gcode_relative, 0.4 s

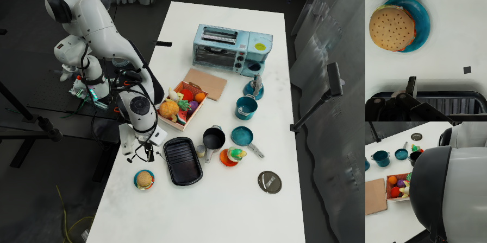R 411 -403 136, -2 -3 -100, -40 92 -2, 88. Camera 623 -842 1112, -8 54 -84, 99 15 1

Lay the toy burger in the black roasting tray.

G91 G1 X-6.9 Y-43.9 Z-12.4 A0.3 B0.3 C-0.3 S88.4
